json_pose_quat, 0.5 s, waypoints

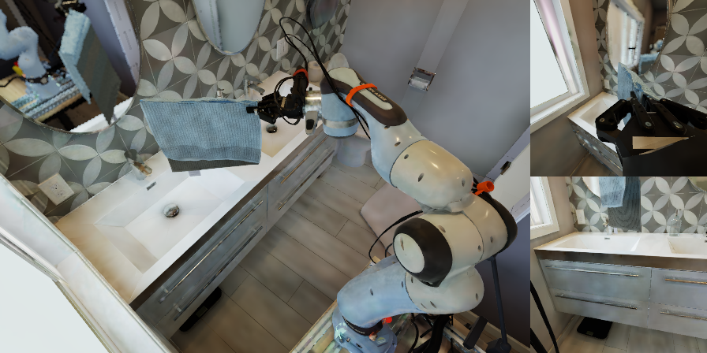R 586 -53 470, 77 62 -17, 63 -78 2, 11. Camera -9 426 1043, 48 -43 -76, -67 -74 0
{"arm": {"position": [0.586, -0.053, 0.470], "rotation": [0.207, -0.721, -0.261, -0.608], "gripper": 0.011}}

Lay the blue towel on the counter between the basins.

{"arm": {"position": [0.665, -0.058, 0.459], "rotation": [0.074, -0.760, -0.087, -0.640], "gripper": 0.000}}
